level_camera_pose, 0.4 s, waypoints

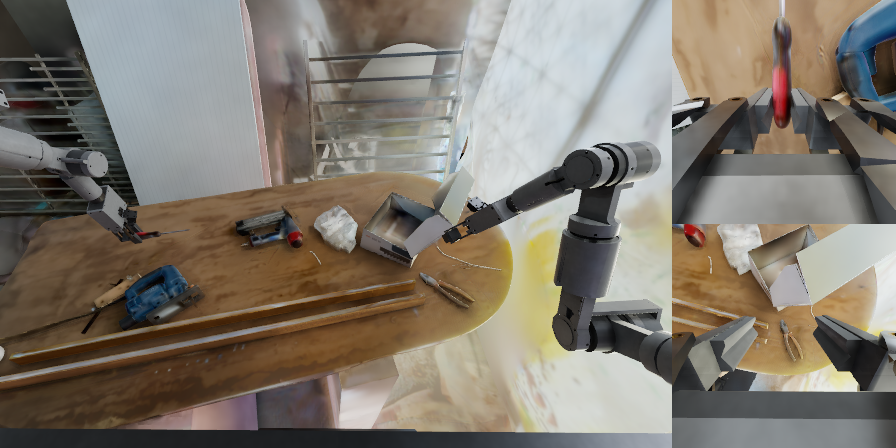R 311 550 502, -13 88 45, 89 -9 44, 62. L -661 718 641, -5 98 20, 23 21 -95, 18. Base. Camera 848, 0 72 70, 100 0 0
R578638375487588545589491544062 L335679410495598520523521405018 B500500500

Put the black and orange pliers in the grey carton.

R601650368470591527566499575064 L335679410495598520523521405000
